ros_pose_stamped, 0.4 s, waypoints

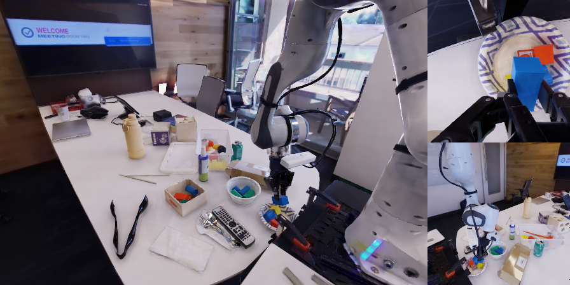R 312 -82 107, -28 12 -95, 25 97 4, 30. Camera 33 536 657, 65 -61 -46, -67 -74 2
pose: {position: {x: 0.3116, y: -0.0822, z: 0.1072}, orientation: {x: -0.119, y: -0.981, z: -0.041, w: 0.150}}
gripper: {position: 0.0298}

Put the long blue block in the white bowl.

pose: {position: {x: 0.4485, y: -0.0805, z: 0.1233}, orientation: {x: -0.060, y: -0.996, z: 0.000, w: -0.071}}
gripper: {position: 0.0000}
